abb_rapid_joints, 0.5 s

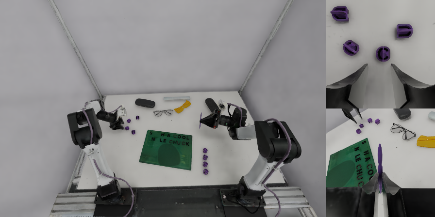R joints -1 104 40 55 -70 11, 371 -156 139, 38 92 -6, 87 -37 -32, 6. L joints 19 125 92 -62 46 101, 401 344 46, 15 -71 -69, -98 -17 -3, 40. Camera -115 52 825, 64 3 -76, 1 -100 -3
T_ROB_R: MoveAbsJ [-1.5,104.0,40.4,55.0,-69.8,11.0], vmax, fine, tool0;
T_ROB_R: g_MoveTo 6.4;
T_ROB_L: MoveAbsJ [19.0,124.8,92.3,-61.9,46.3,101.4], vmax, fine, tool0;
T_ROB_L: g_MoveTo 40.0;

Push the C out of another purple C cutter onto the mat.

T_ROB_R: g_MoveTo 0.0;
T_ROB_L: MoveAbsJ [18.9,127.3,91.9,-62.1,49.2,102.4], vmax, fine, tool0;
T_ROB_L: g_MoveTo 41.4;
